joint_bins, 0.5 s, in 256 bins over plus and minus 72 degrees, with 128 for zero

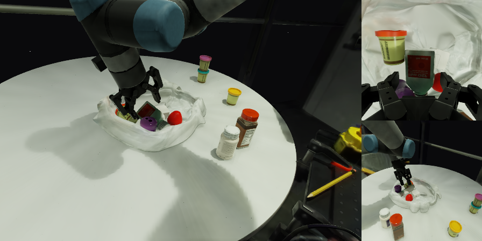R joints -175 -50 90 -124 -114 19, 639 87 71, -8 -42 -91, -20 -88 42, 68. Camera 299 457 383, 42 -70 -57, -80 -58 12

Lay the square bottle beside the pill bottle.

127 130 131 122 128 126 182
